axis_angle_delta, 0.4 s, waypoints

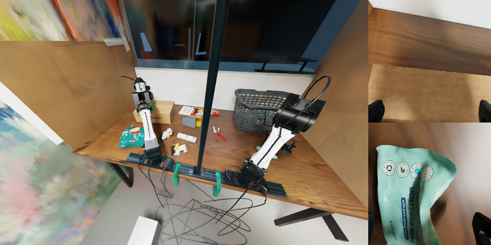R 223 -429 42, -11 -10 -99, -85 53 4, 94. L 558 567 149, 63 13 -77, 21 -98 0, 89. Camera -296 9 621, 76 17 -63, 22 -98 0

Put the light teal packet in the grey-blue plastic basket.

right position: 0.2 -0.2 -2.0; rotation: 0.25 -0.96 0.10 0.5; gripper: 9.4
left position: 0.0 0.0 0.0; gripper: 9.0
